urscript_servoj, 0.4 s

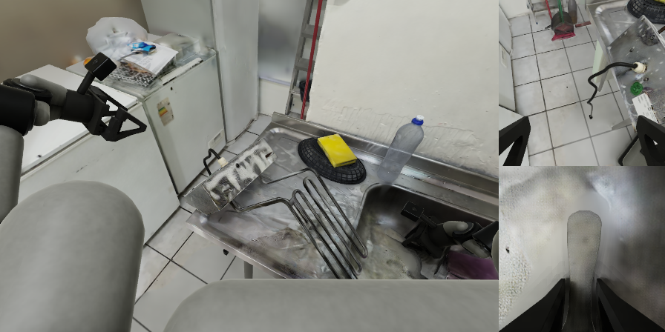R joints 16 61 2 -95 6 18 -48, 406 -411 -115, 29 29 -91, 73 -69 1, 26. L joints 4 46 37 -129 9 55 -81, 520 329 244, 54 -55 -64, -71 -70 1, 89. Torso joints 706. Base. Camera 62 61 573, 69 0 -73, 0 -100 0
servoj([0.2874, 1.0657, 0.0297, -1.6624, 0.1050, 0.3119, -0.8316]) # right
rq_move(181) # right
servoj([0.0754, 0.7994, 0.6383, -2.2523, 0.1488, 0.9644, -1.4056]) # left
rq_move(4) # left
set_torso([0.706])
set_base([0.000, 0.000, 0.0000])

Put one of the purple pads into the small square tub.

servoj([0.2901, 1.0706, 0.0327, -1.6676, 0.1085, 0.3137, -0.8312]) # right
rq_move(255) # right
rq_move(0) # left
set_base([0.000, 0.000, 0.0001])
